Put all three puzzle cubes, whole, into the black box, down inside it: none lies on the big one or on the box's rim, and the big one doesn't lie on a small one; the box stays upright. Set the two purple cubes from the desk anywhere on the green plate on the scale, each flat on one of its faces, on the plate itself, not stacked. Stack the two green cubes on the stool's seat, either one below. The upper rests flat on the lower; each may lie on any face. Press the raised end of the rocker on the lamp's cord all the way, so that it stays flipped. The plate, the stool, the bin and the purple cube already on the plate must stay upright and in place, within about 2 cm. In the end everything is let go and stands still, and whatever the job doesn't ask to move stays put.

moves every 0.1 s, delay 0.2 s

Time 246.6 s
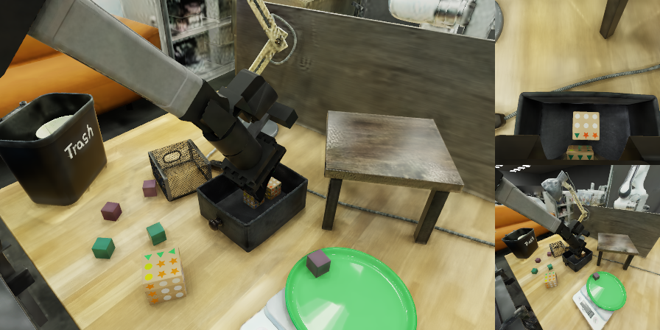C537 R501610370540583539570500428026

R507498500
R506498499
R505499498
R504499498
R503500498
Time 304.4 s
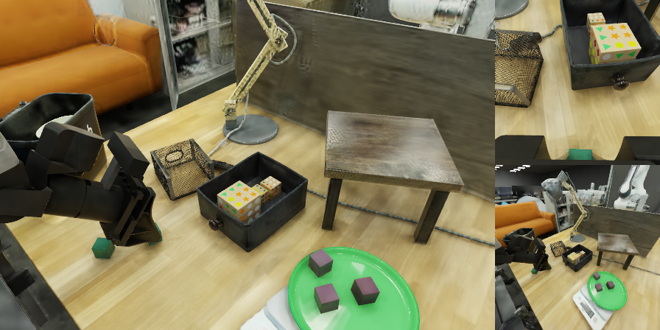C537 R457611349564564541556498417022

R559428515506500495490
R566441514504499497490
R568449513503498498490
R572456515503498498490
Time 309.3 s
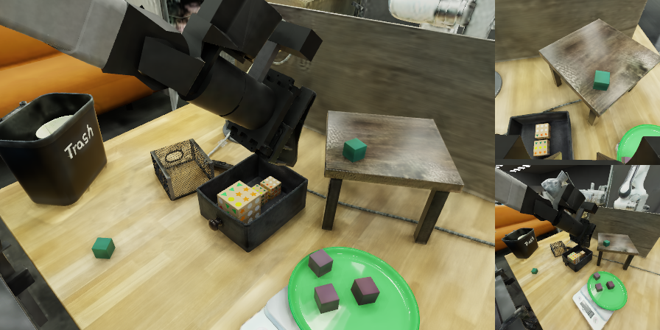C537 R508573349561563549562501422044

R420517484501470497505
R420519485501469497500
R421522484501470497500
R422523485502470497500
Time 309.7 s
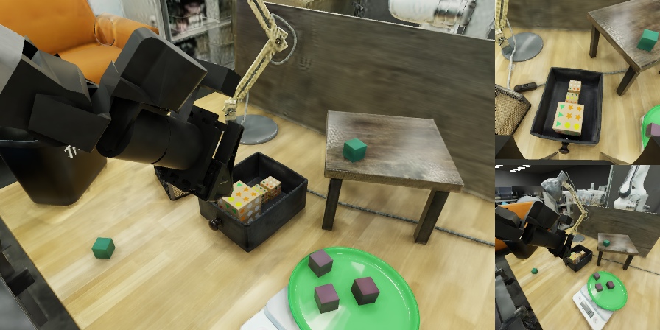C537 R487580343548563561578501438048

R422524485502472496500
R423525485503473496500
R427525486503476496505
R431525486503479496505
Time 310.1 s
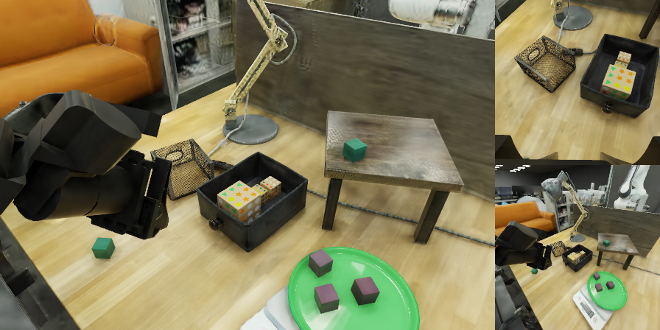C537 R459591336527563573593503464050

R445520489503484496500
R456515492502488496500
R474507497502492497500
R484503499502495497500
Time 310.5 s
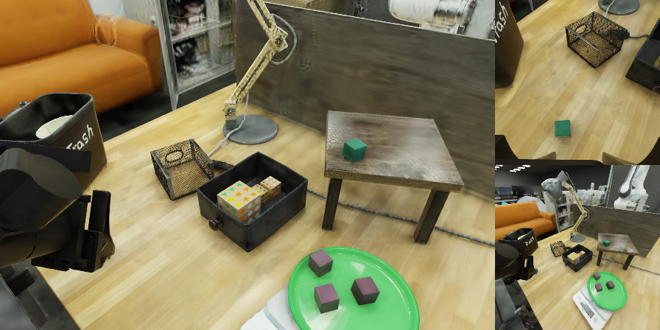C537 R439599331514562577598502481055

R490501501502496498500
R490501500501496499500
R489501500501497500500
R490501500501497500500
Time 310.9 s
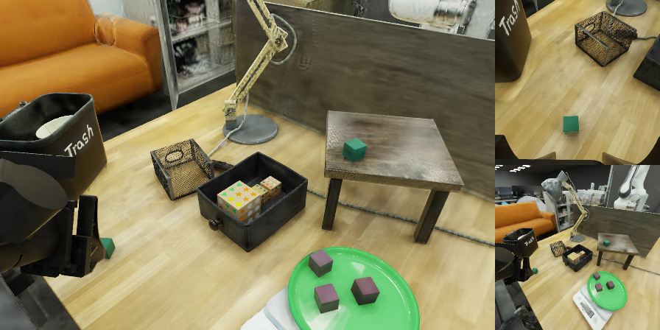C537 R437600330513561578599500483055

R491502500
R494502500
R496501500
hold
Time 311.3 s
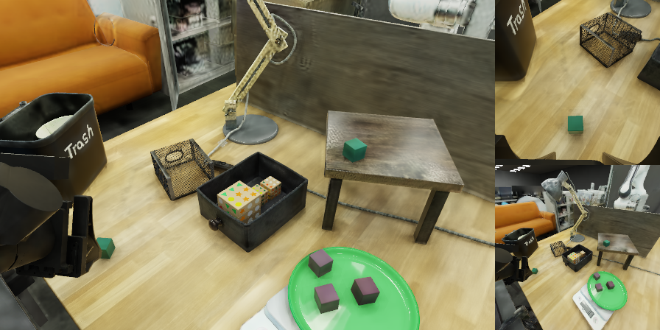C537 R435600330512560579599500486055

hold
hold
hold
R501508508500499500500
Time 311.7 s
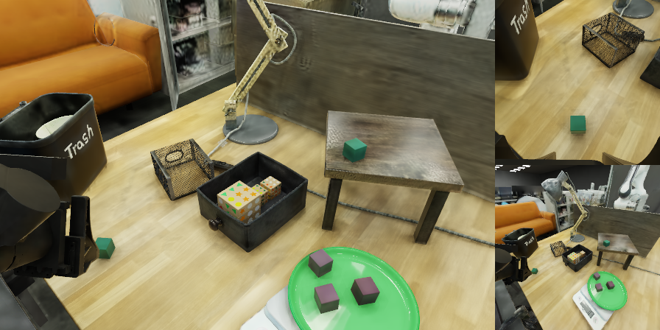C537 R434600330511560579599500486055

R502515516
R500527522498499503500
R498535521496501506500
R498534517495504507500
R503528514495506506500
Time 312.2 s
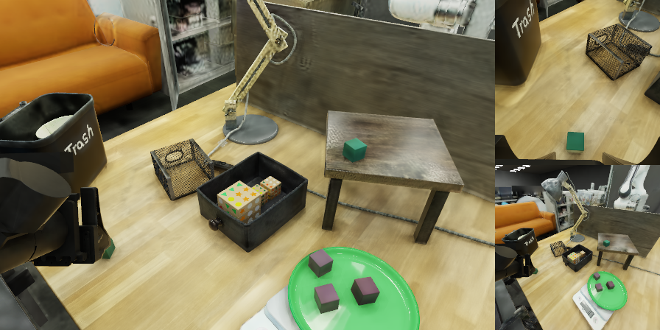C537 R436602337509556582600494492055

R508518512497506503500
R512513511498506501500
R511508507498505501500
R510506504498505501500
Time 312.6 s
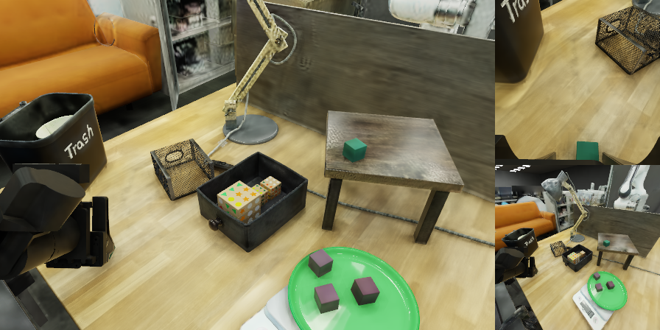C537 R433612342505559580600499494055

R510503504499504500500
R508503503499504500500
R509502503499504499500
R509502503499503499500
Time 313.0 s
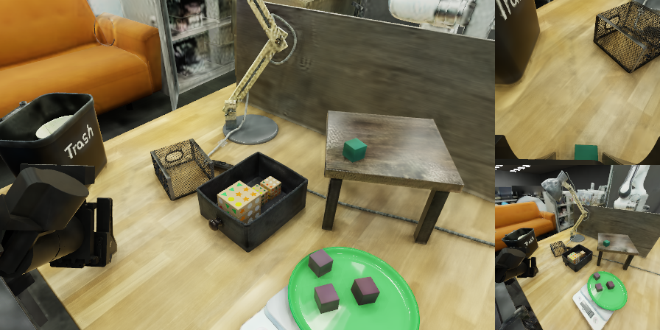C537 R433613343506560580600500492055

R507502502
R505501501
hold
hold
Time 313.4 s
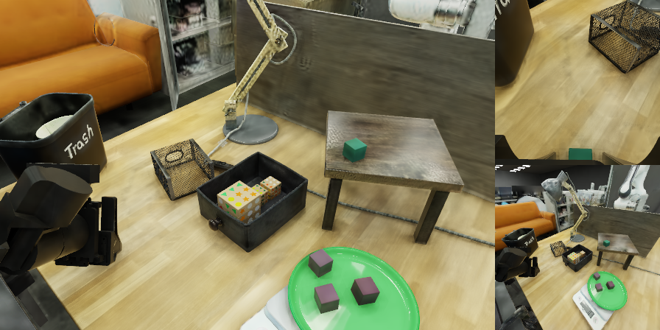C537 R435614344508560579600499490055

hold
hold
R500500500501500500460
R500500500501500500460
R500500500500500501469
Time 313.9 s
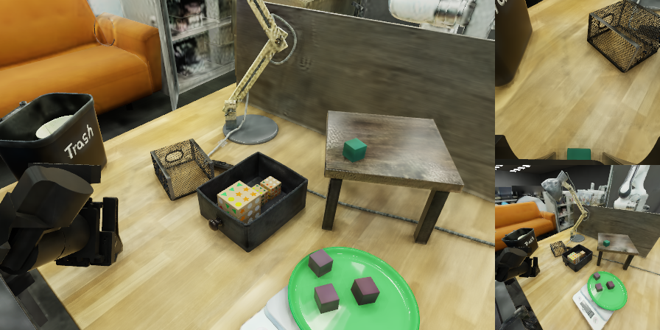C537 R436614344509561579599499490048

R499500499500500501487
R499499500500500501488
R498500500500500501488
R500484501501500499490
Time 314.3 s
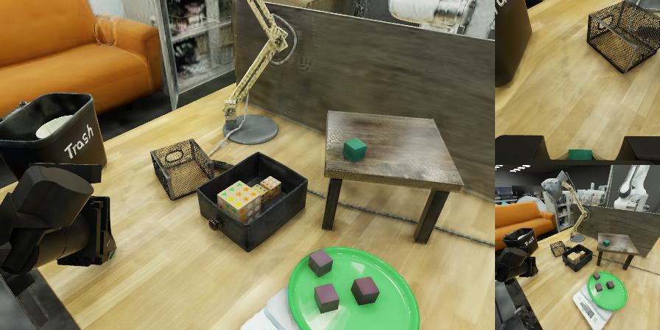C537 R436614344509560579599499490023

R503469502502501498490
R517453505503504497490
R532446509504507495490
R553446512504512495490
R568447513503516495490
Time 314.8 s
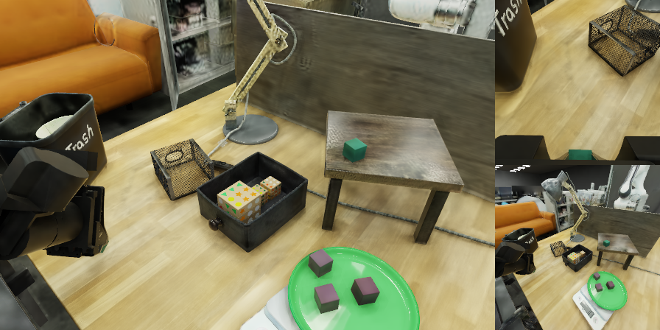C537 R435606343507563578599503488023

R576453511502520496490
R578457510501522496490
R579462509500525498490
R577469506499526500490
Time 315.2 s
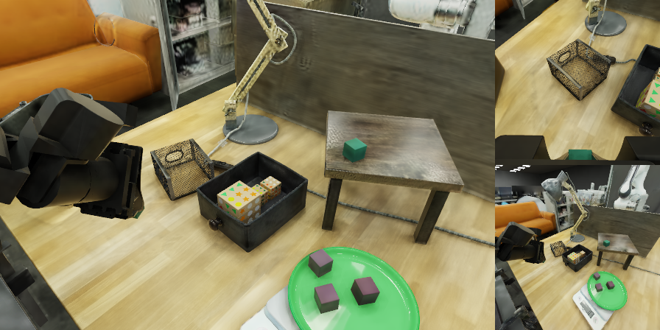C537 R455590348521561577596501473023

R578472505499528501490
R580473505500529500490
R582474505500529500490
R582475503500530500490
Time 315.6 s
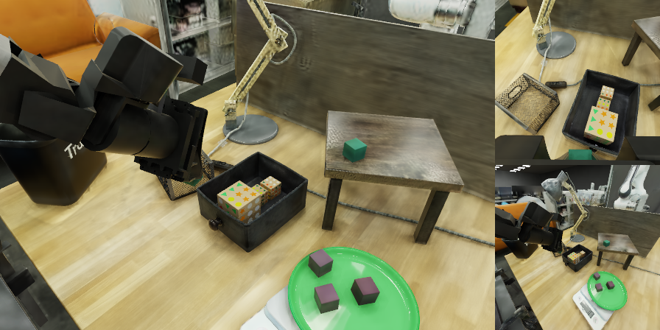C537 R480579352539560569587500451023

R583476502499529500490
R583477502499528500490
R584479503500526499490
R584481503500525498490
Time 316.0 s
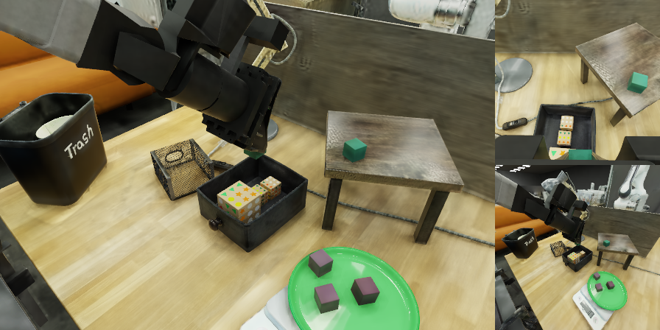C537 R505570357555562557571501430023

R577487501500521499490
R570491501500518499490
R551502499500513498490
R536510498500509498490
